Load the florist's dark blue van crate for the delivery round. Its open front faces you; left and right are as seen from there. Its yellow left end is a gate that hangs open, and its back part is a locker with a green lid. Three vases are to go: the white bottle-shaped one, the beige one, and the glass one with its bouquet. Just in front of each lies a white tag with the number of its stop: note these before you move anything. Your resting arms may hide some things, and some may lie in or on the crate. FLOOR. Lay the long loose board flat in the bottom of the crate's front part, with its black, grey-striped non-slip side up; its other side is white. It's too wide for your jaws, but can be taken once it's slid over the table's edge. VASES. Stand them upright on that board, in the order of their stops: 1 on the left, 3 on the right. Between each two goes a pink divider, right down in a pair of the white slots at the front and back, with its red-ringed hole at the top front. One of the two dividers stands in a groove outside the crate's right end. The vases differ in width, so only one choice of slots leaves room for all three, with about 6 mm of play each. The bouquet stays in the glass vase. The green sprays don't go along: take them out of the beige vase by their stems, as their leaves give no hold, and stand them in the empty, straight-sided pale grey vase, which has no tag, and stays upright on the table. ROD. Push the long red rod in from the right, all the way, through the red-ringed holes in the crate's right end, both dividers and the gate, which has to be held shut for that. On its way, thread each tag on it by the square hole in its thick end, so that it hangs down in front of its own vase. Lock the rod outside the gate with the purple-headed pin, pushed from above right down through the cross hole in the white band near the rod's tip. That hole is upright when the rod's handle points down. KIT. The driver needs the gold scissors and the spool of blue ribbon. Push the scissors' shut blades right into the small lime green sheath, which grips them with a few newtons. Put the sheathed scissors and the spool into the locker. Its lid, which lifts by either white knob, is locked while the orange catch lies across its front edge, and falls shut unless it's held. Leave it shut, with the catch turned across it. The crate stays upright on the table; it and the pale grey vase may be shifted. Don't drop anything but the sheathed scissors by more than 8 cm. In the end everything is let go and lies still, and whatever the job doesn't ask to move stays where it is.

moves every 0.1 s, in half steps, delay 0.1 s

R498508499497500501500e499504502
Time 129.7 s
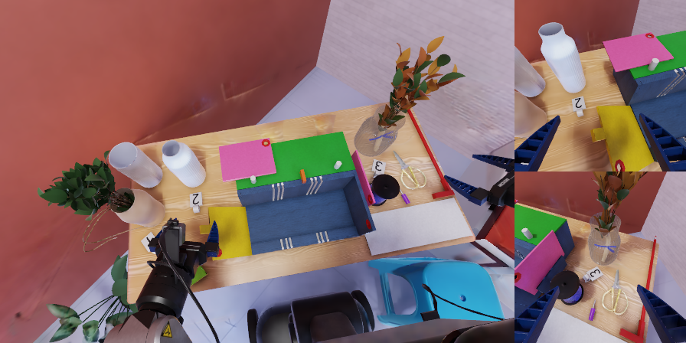C568 R626659312455558568583500555102e660606199 L448664278507558582600499492102e472654172

R493528496491502503500e499514510
R484558491479502506500e497528522
R473584487470504508500e495540536
R467602486462506507500e492548548
R458614479456504505500e488552559
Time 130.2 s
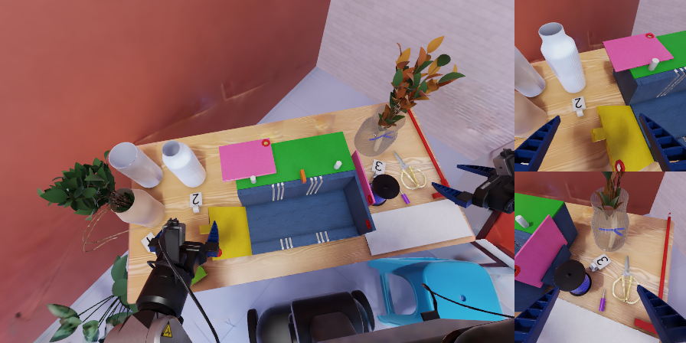C568 R622673310455568558585513551102e659613204 L448664278507558582600499492102e472654172

R457620478454506500500e485552569
R460620475452508493500e478550577
R466612475452508485500e475544582
R479598479457508478500e471536585
R491580487463510472500e470528583
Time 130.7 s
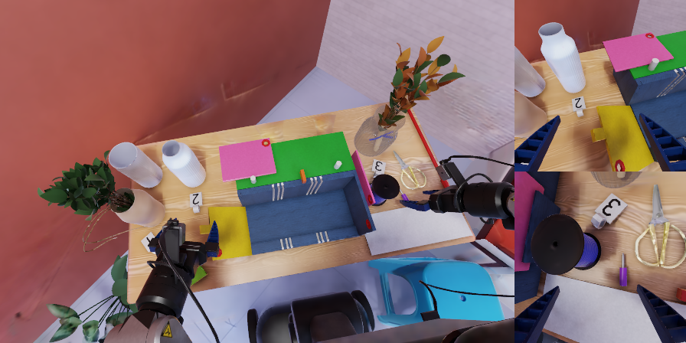C568 R615704302465590527591525534102e655624222 L448664278507558582600499492102e472654172

R506562494470512468500e467520578
R514544502478510468500e470514568
R519528508484508470500e473508559
R516514509491506476500e478504543
R510506507496504486500e488502526
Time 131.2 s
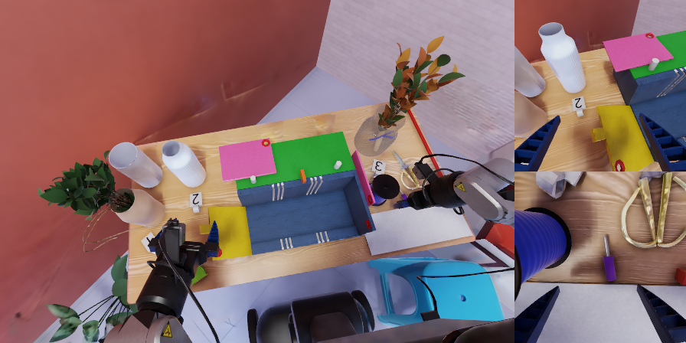C568 R619717301494599508598505519102e648629239 L448664278507558582600499492102e472654172

R503504503e495500511
hold
hold
hold
hold
R503512499500500500468
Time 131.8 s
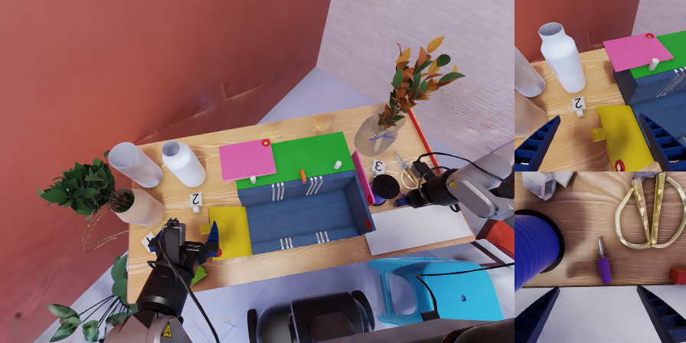C568 R620718302498600507598501518102e646629242 L448664278507558582600499492102e472654172

R505522497501500498468
R505520497499502497480
R501522496e503490511
R500526500e502488513
R504518499
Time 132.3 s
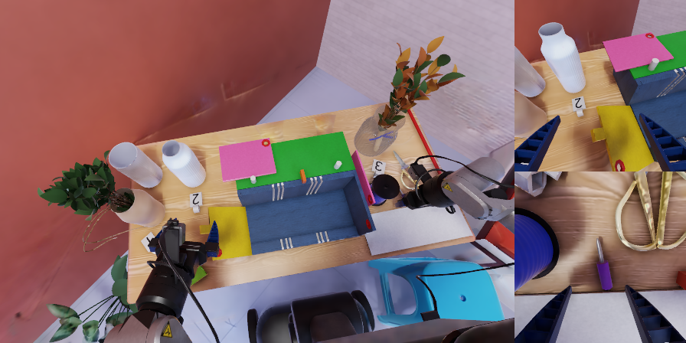C568 R620723302499600506599500517070e646629243 L448664278507558582600499492102e472654172

R504508495
R500502492
R502504486
R503504484
R505504478e515486492
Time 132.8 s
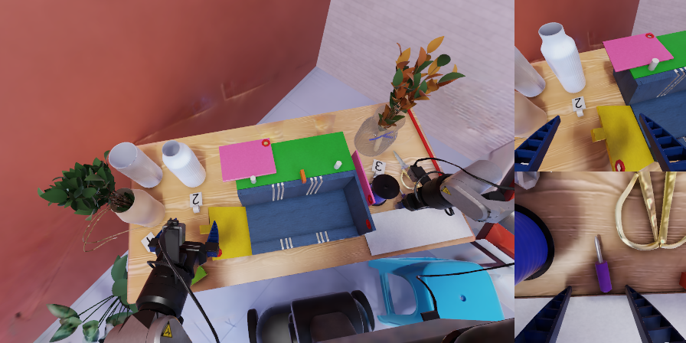C568 R621724301499600507598500517070e647628242 L448664278507558582600499492102e472654172

R506504473e518482491
R507504471
R505504470
R505504470
R507504471
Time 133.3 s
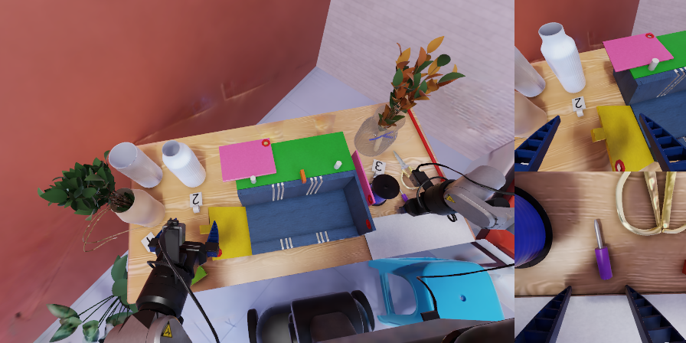C568 R622724296499600507598500517070e649626240 L448664278507558582600499492102e472654172

R508504469
R508504469
R507504471498502499500
R507504471
R507504477
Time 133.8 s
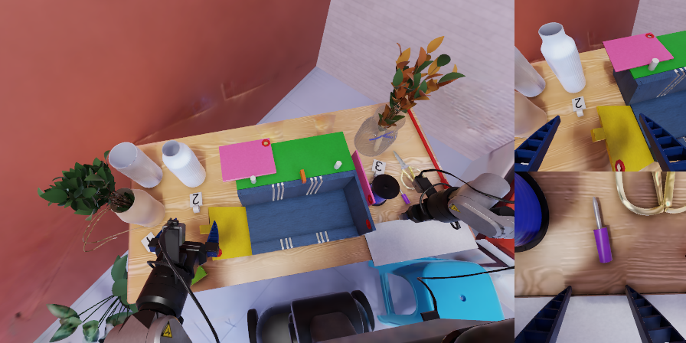C568 R623724291499600508599500517070e652624237 L448664278507558582600499492102e472654172

R507504479
R505504476
R505504476
R505492485497500501480
R503480490498502499480
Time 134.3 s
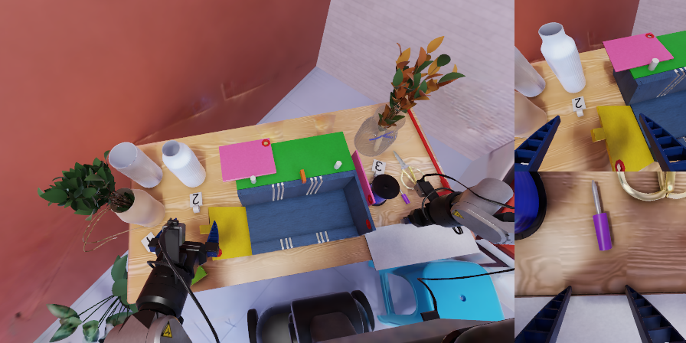C568 R623724288499600508599500517070e653623234 L448664278507558582600499492102e472654172

R501484498500500500488
R499482502
R501476503
R501482503
R500494500e504488508
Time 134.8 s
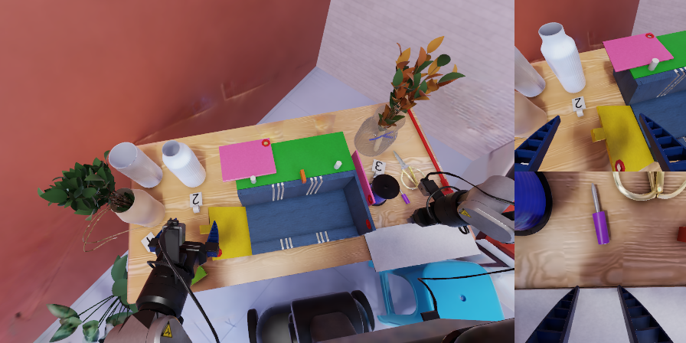C568 R623720288498600507599500516050e655620234 L448664278507558582600499492102e472654172

Re502490507
hold
hold
hold
R499498496497500501500e501498498
R503496484496504505500e504498489
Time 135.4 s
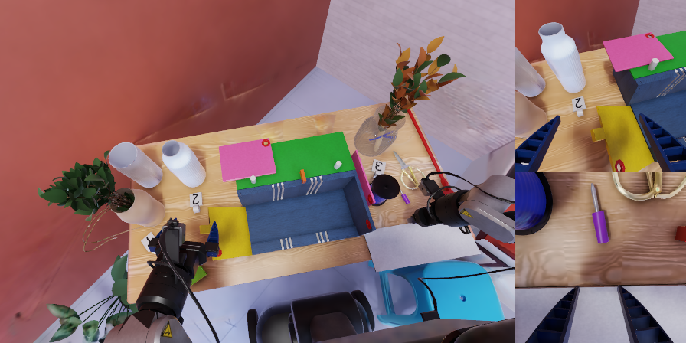C568 R623719287498600506599501516050e656619234 L448664278507558582600499492102e472654172

R511494472493506508500e510496476
R516490457490508512500e513492464
R522482450489510515500e514488454
R525474445488510519500e517484445
R530464444490512520500e516478440
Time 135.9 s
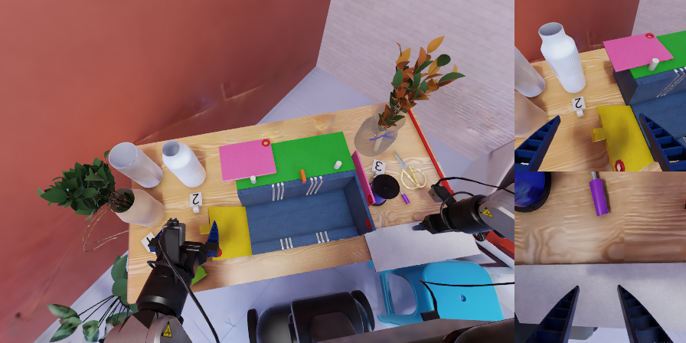C568 R625716280488599500599512511050e658617228 L448664278507558582600499492102e472654172

R535456448493514521500e516470434
R538446453498512520500e514462433
R542436461500510519500e512456435
R540430466505508518500e509452438
R541426475508508515500e508448442
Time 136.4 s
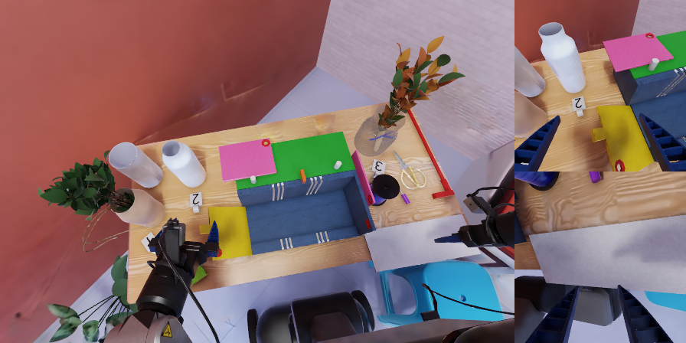C568 R631703268467594498594533502050e662609212 L448664278507558582600499492102e472654172

R540424479509506511500e503448449
R536426486510502507500e501450456
R530432491511502505500e499454464
R525442493509500505500e498460472
R519458493508500502500e499468483
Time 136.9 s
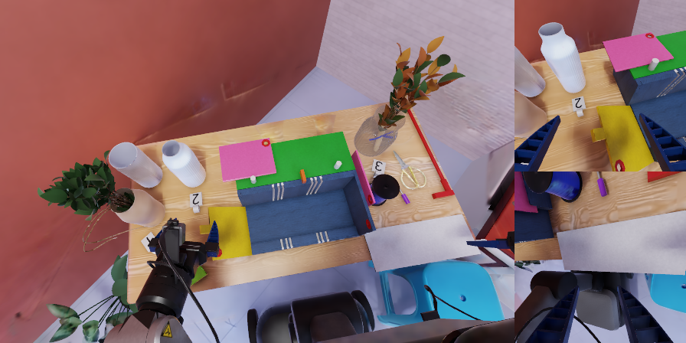C568 R639682264455589509589545504050e662597199 L448664278507558582600499492102e472654172

R514476496e499480489
R505492497e501492498
hold
hold
hold
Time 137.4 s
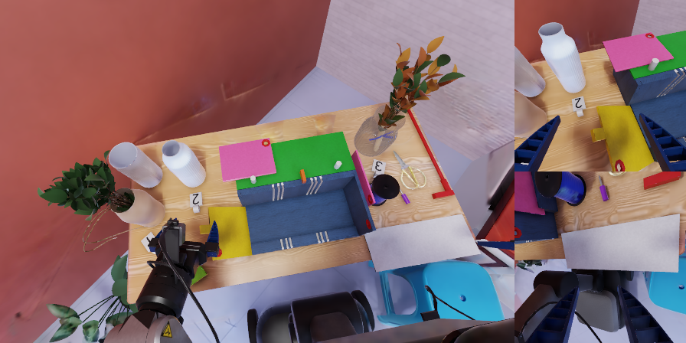C568 R641678264455589512589545505050e662593196 L448664278507558582600499492102e472654172

hold
R499502497501502504500e499504497
R494510498504512514500e493518483
R490522497509526524500e484536464
R486530498517538534500e473552446
R489540496520550542500e459566437
R494554494522560543500e445576433
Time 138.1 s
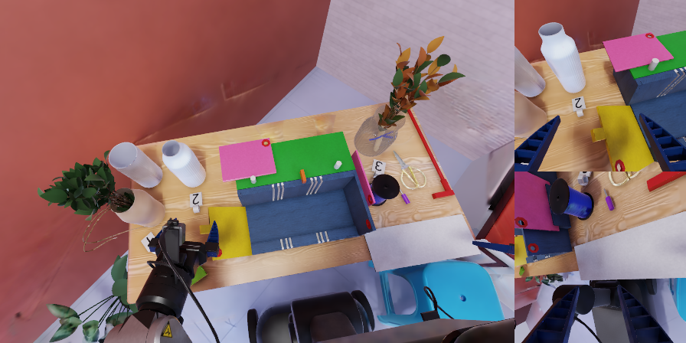C568 R638682264442576530578562493050e657601189 L448664278507558582600499492102e472654172

R499566489522568543500e431582433
R500580481519572539500e418584439
R499594470514574536500e408582446
R488604459507572531500e402576457
R476612451501568525500e401566467
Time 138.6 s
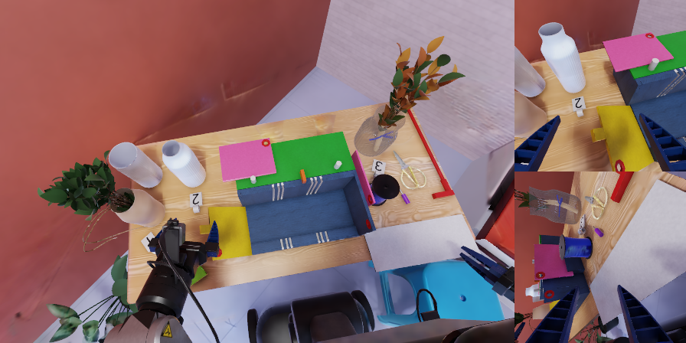C568 R638701260456547577539587469050e638620173 L448664278507558582600499492102e472654172

R462608448497558522500e408554478
R453596450493546521500e420544488
R456574459491534514500e437530493
R470544476493520508500e461516496
R486518490499508504500e485508500
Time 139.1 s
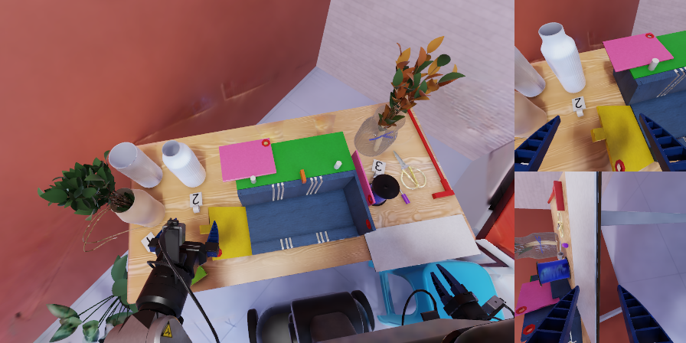C568 R631722249484545588510589456050e619632168 L448664278507558582600499492102e472654172

R499504497
hold
hold
hold
R496502513
R494502525499498502500
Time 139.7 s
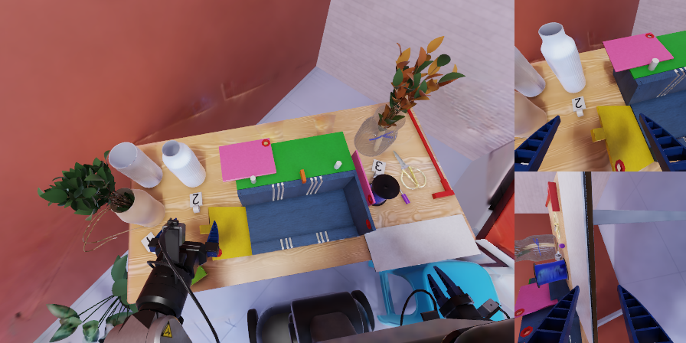C568 R629725247486545588507589455050e617633168 L448664278507558582600499492102e472654172

R494500527
R494502527
R494504527
R494502527e518500510
R494502527e520500510
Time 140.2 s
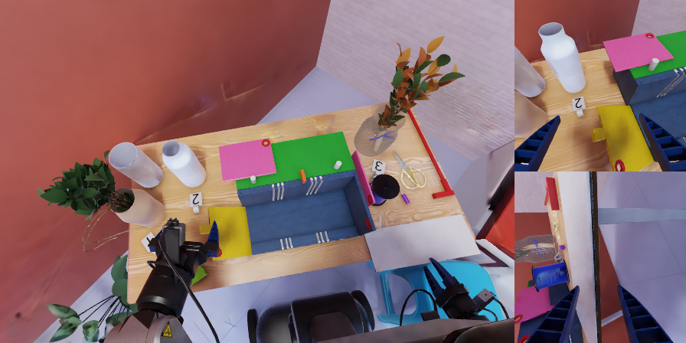C568 R628725254486545588506589455050e619634170 L448664278507558582600499492102e472654172

R490504526
R494500525
R497500516500500500460
R498500506500500500460
R499500502500500500464
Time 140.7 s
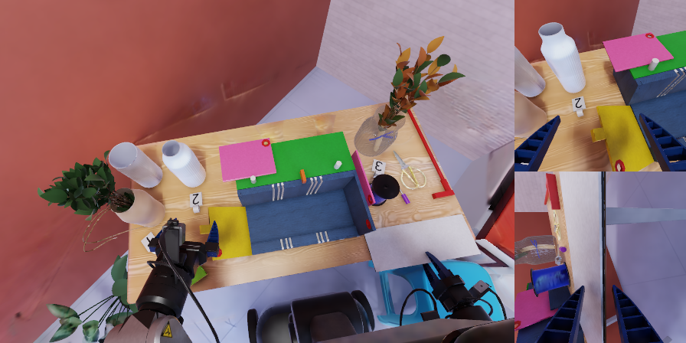C568 R627725259485546588506589455036e621634172 L448664278507558582600499492102e472654172

R500502500500500500482
R501502498500500500484
R501502498500500500484
R501502498500500500484
R500490500
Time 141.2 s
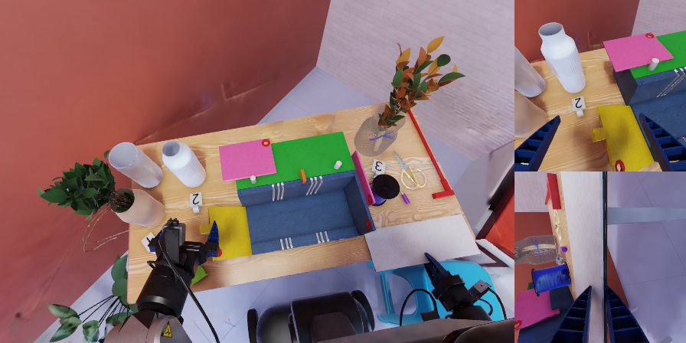C568 R627725259485545588506589455017e621634171 L448664278507558582600499492102e472654172

R500478500
R499470502
R500476500500500500486
R500474500500500500487
R500472500500500500488e515472486
